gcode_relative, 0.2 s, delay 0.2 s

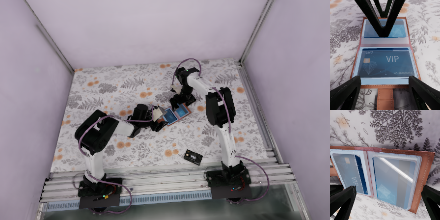R 394 -117 35, -15 20 -97, 44 -86 -25, 93. L 340 -14 16, 39 -75 -53, -89 -46 0, 70. Camera -119 -12 912, 50 -1 -87, -7 -100 -2

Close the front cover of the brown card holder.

T1 G91 G1 X-1.0 Y1.6 Z1.9 A0.2 B0.1 C0.1 S93.1
T2 G91 G1 X-0.6 Y0.7 Z5.8 A0.0 B0.0 C0.0 S69.9
